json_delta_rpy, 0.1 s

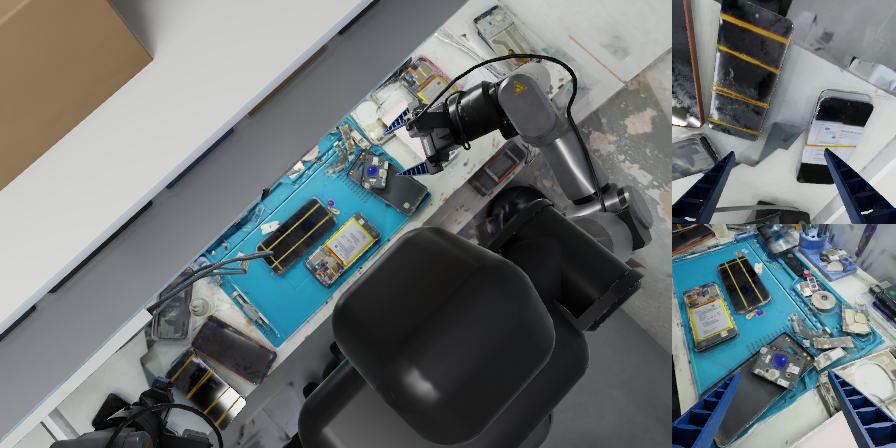R 279 -279 90, 35 66 -67, 88 -47 0, 87. L 232 400 97, 5 3 -100, -44 90 0, 87. Camera 152 15 1051, 11 -10 -99, -69 -72 0

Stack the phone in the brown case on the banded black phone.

{"right": {"grip": 0.85}, "left": {"position": {"x": -4.1, "y": -17.1, "z": -10.2}, "rotation": {"roll": 0.7, "pitch": 1.6, "yaw": -1.6}, "grip": 0.87}}
